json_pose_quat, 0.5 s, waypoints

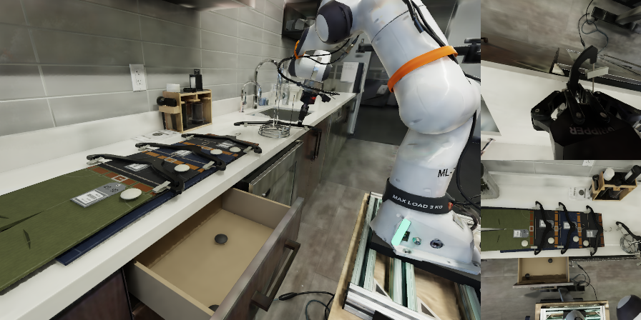R 474 -514 257, 17 4 -98, -25 97 0, 23. Camera 80 649 523, 50 -78 -37, -83 -55 3
{"arm": {"position": [0.474, -0.514, 0.257], "rotation": [0.087, -0.126, 0.988, 0.010], "gripper": 0.023}}

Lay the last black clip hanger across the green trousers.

{"arm": {"position": [0.474, -0.514, 0.332], "rotation": [0.084, -0.124, 0.989, 0.013], "gripper": 0.004}}
